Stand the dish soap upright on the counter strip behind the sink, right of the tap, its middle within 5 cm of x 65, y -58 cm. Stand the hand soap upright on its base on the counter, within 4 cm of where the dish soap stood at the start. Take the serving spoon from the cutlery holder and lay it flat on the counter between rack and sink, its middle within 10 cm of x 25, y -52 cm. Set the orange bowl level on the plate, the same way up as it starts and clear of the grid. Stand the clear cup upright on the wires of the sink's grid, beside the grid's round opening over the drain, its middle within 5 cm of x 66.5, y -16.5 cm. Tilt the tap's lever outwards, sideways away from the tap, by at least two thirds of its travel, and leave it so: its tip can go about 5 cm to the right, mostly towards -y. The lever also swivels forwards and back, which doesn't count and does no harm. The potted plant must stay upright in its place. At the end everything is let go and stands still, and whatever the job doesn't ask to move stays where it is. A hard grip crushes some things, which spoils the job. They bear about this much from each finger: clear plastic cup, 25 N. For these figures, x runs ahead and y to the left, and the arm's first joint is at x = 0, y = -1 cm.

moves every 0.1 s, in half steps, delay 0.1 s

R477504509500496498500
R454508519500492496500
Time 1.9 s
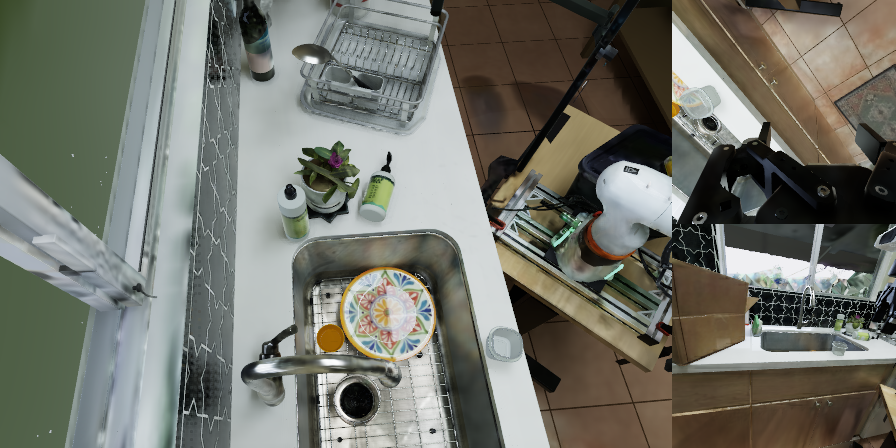C563 R642693277483599502582515445088e690625390

R409514536501482492500
R371518550501474490500
R344522560501470490500
R334526563501468488500
R334528563501466488500
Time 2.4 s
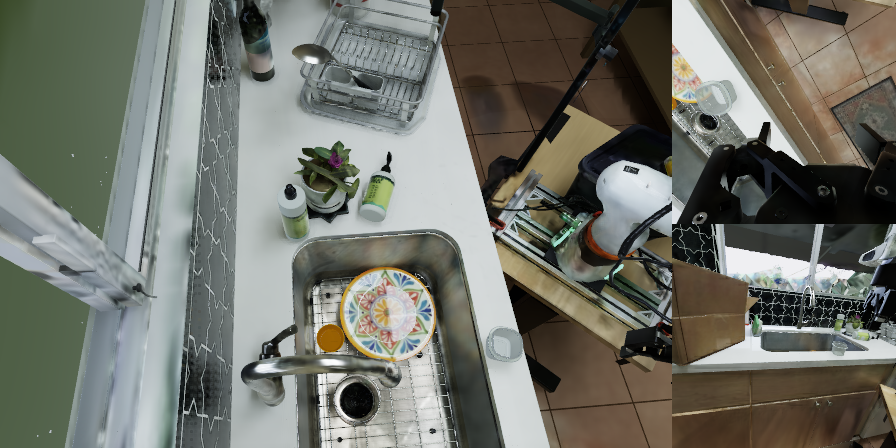C563 R624696285490599501588510454088e687624391

R336528560501466488500
R337536556501466490500
R337542554501466490500
R361566539503472492500
R382590529504478496500
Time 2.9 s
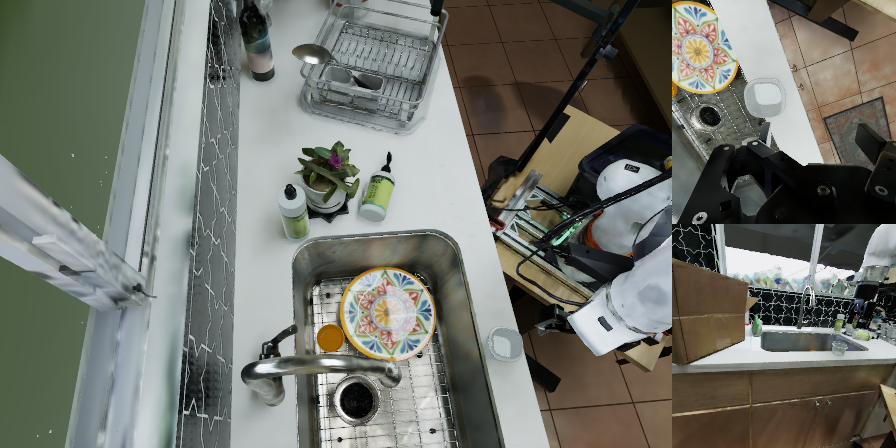C563 R596703298499600499596501471088e679621386

R419588513504484498500
R446580506504490502500
R470550501502492502500
R482524502500494504500
R486506504
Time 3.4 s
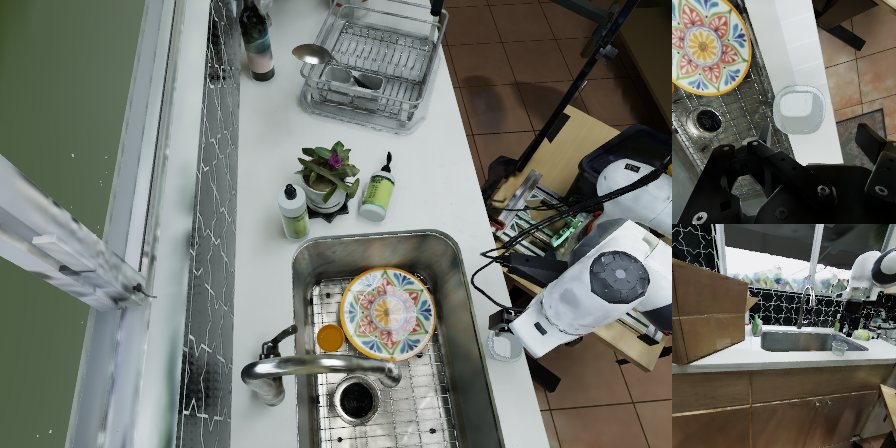C563 R585718300502600500597498478088e671619378

R488498503
R489496505
R490496505
R490498505
R494498505
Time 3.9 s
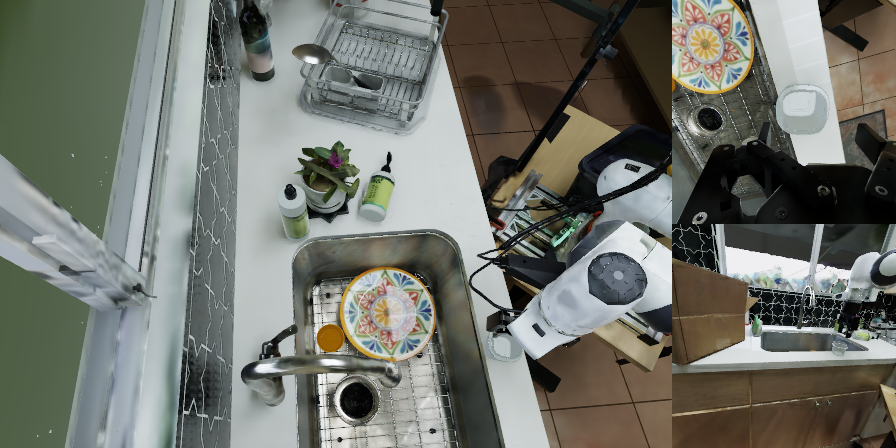C563 R584718300501600500598499479088e670619378

hold
hold
hold
hold
hold
hold
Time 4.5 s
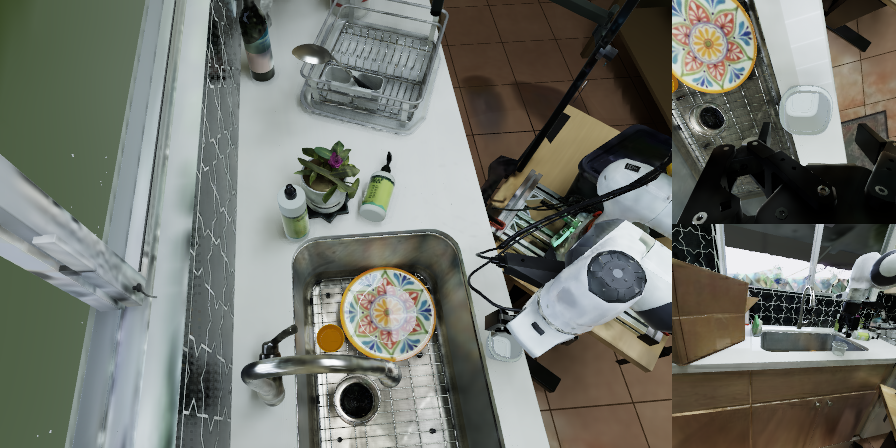C563 R583718301500600500598500480088e670619378

hold
hold
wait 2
R500520498500504500500
R500542498500508500500
R500564498502508498500
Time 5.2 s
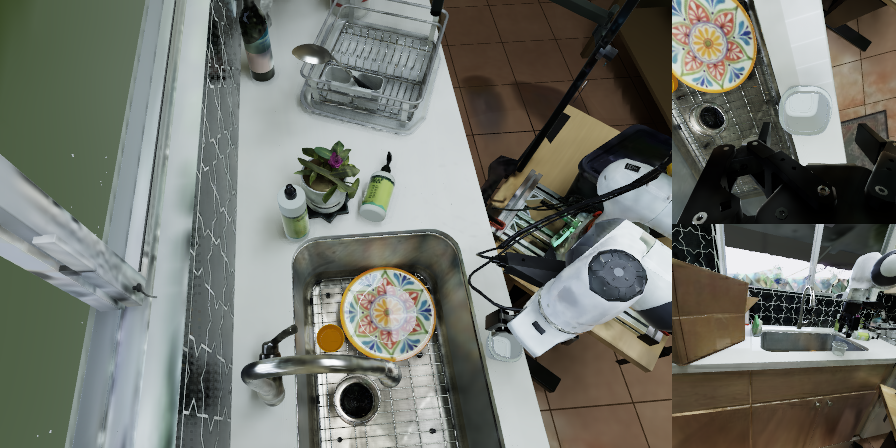C563 R583719301500600500598500480088e670619378

R498580496502510498500
R495584494502510498500
R495586494502510498500
R497576494502508498500
R497566492502508498500
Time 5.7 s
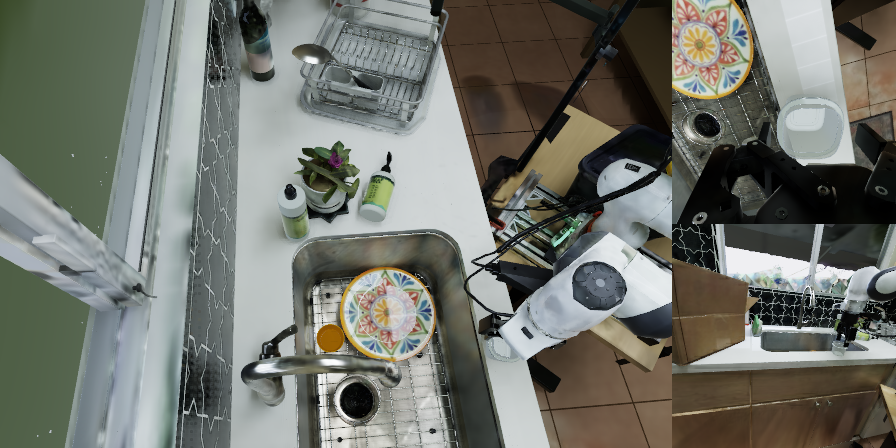C563 R583731301499600500598501478088e668619375

R497544492500506498500
R497526492500506498500
R497514492500506498485
R497508492500506496485
R497508492500506496488
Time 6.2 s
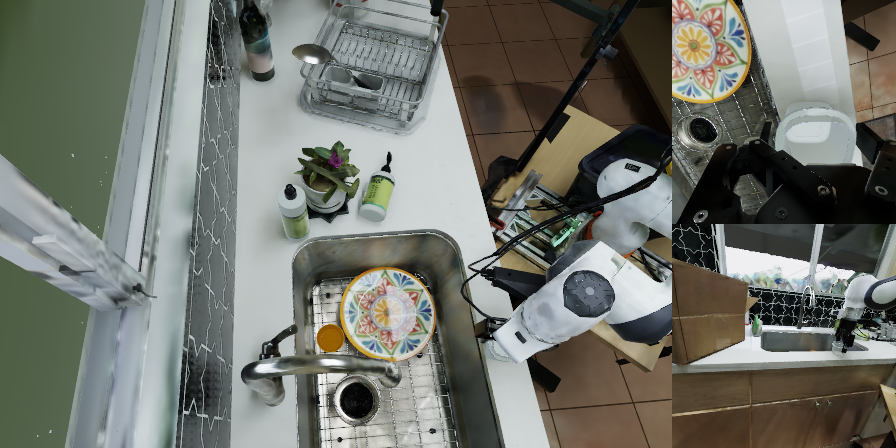C563 R583737301499600500598501478080e666619372

R497508492500506496500
R497508492500506496500
R497508492
R497480492
R495452494502504498500
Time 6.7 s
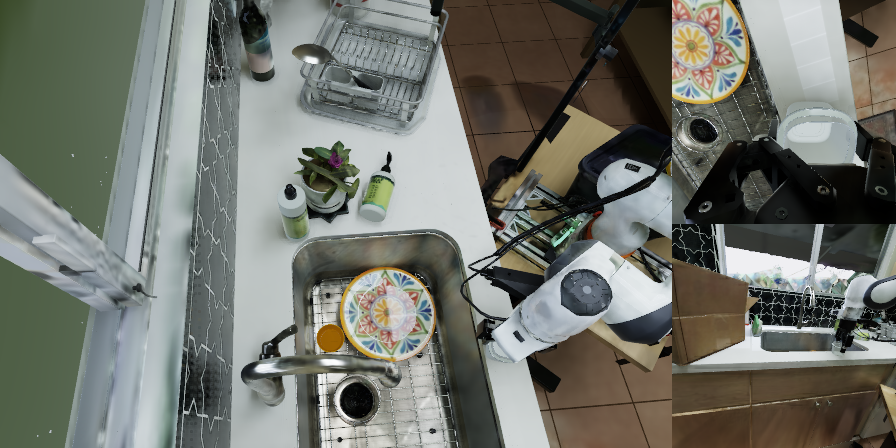C563 R583737301500600499597500476073e665619371

R467434471502522498500
R438418447502542500500
R407440422502560498500
R385472406504570498500
R372504397506576495500
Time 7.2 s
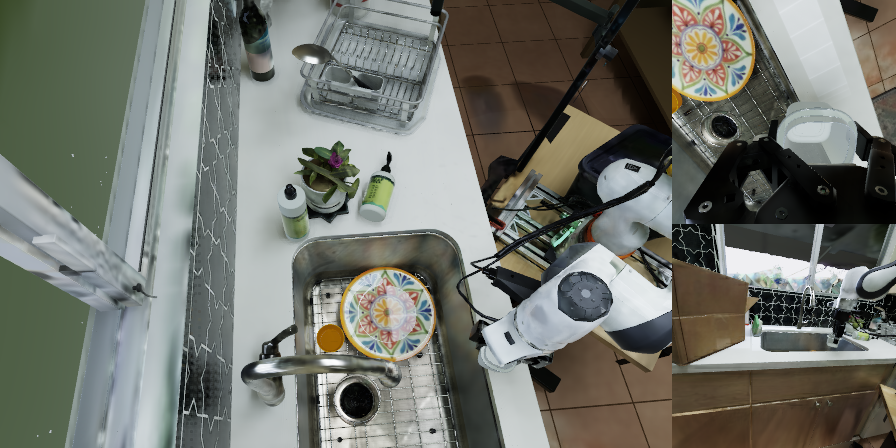C563 R574728293499600497589500455073e661619366

R366524394507580493500
R363546390507578493500
R361558389506576495500
R372588397506562495500
R385610408504550496500
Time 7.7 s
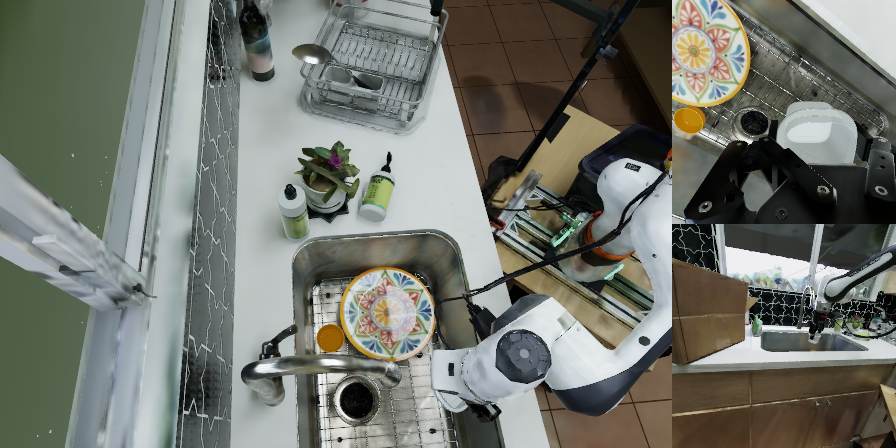C563 R551736275499600498557499418073e643627344

R407636426504530496500
R421652436502516498500
R438660448500508500500
R449662455
R462650466
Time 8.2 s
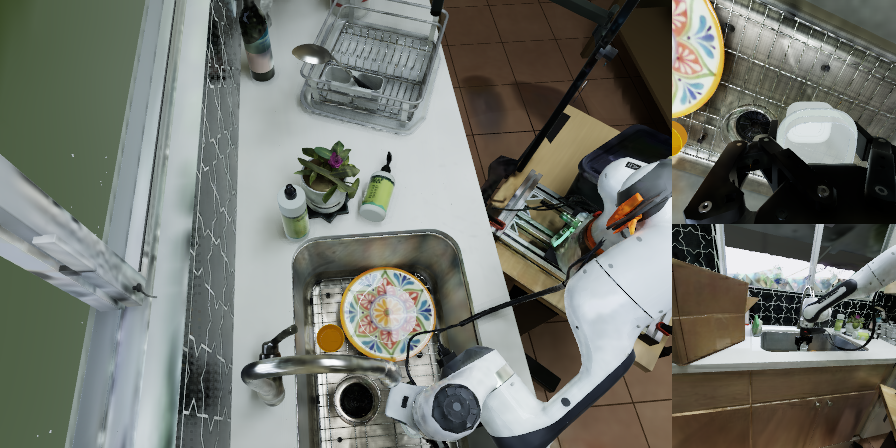C563 R538766266501600501542501409073e626645326

R473636473
R477598476
R481564478
R483522478
R483492478
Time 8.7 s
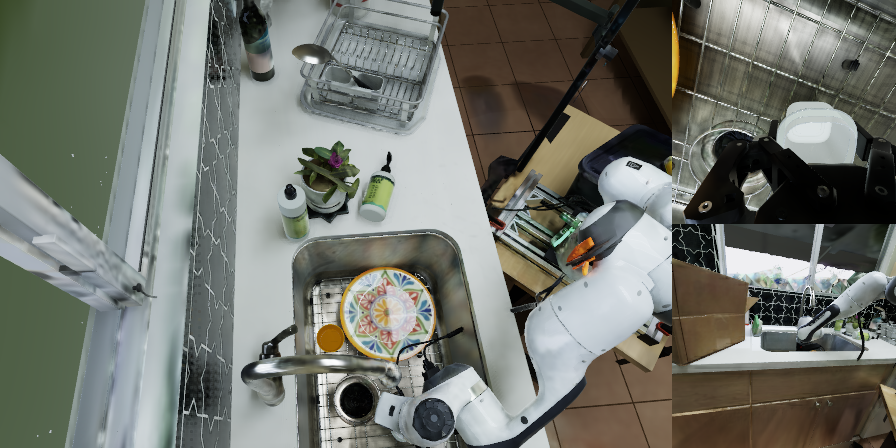C563 R536792264501600502541502409073e618660318

R488480481
R490482485
R492482485
R492480485
R493484489
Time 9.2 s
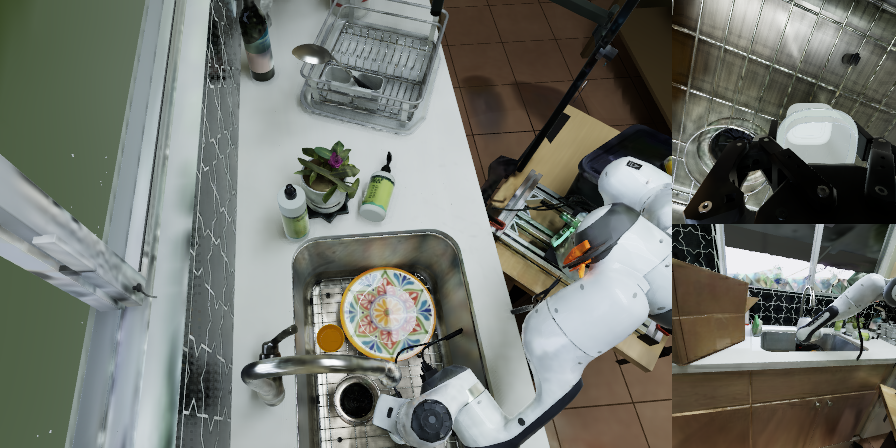C563 R535792263500600501541501409073e617661318

R497488494
R500492498
R502494502
R504496504
R504496504
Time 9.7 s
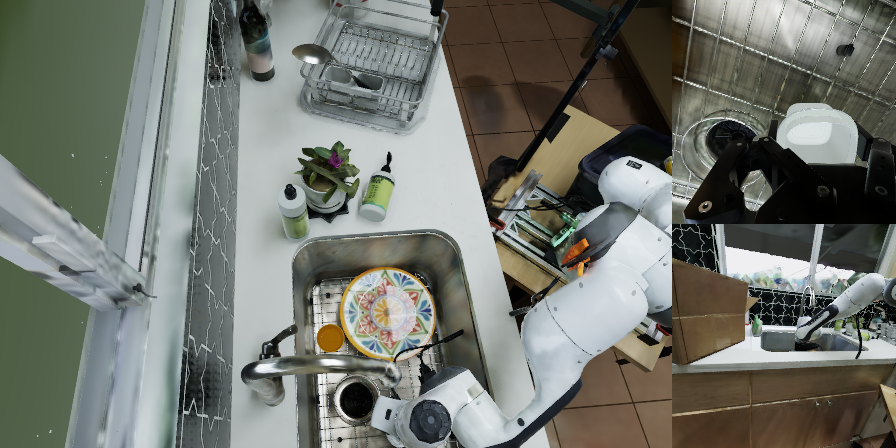C563 R534791261500600499541499409073e617661318

R505496506
R504496504
R502496504
R502496504
R502496502
R500496502
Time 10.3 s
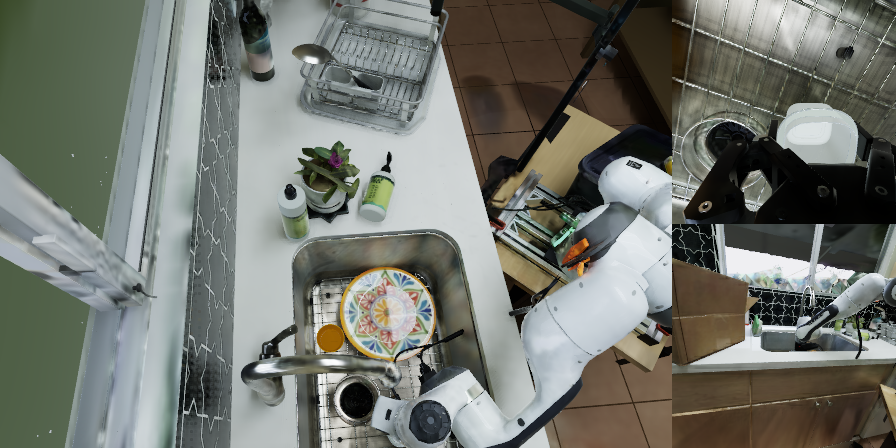C563 R534791261501600500542500409073e617661318

R500498502
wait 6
R502504502
R502508502
R502512502
R502516502
R502516502500500500515
R500516500500500500515
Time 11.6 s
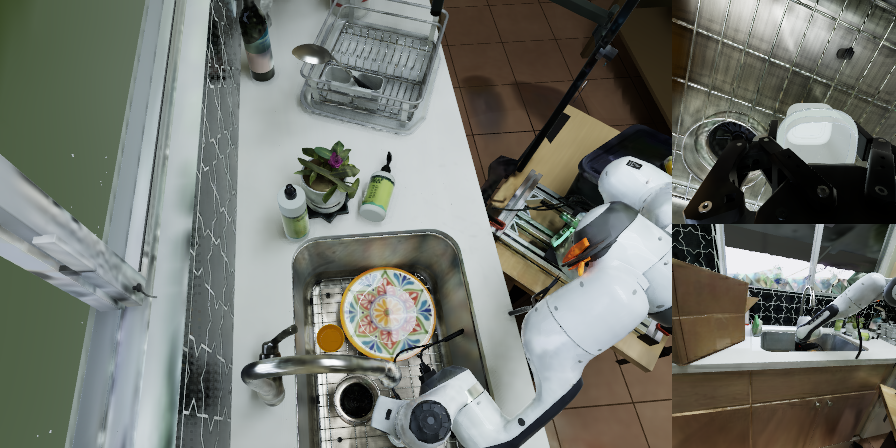C563 R534791262501600500542500409074e617661318

R500514500500500502512
R498514498
R498486498
R498456498
R499404508
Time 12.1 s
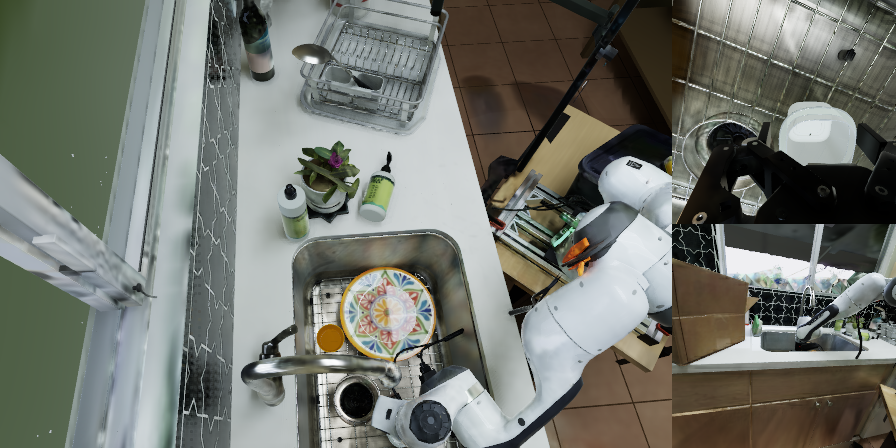C563 R534790262501600500542500409088e617660319

R500356518498502502500
R500370576495508511500
R503406635492514519500
R489454678490516521500
R475486696490516523500
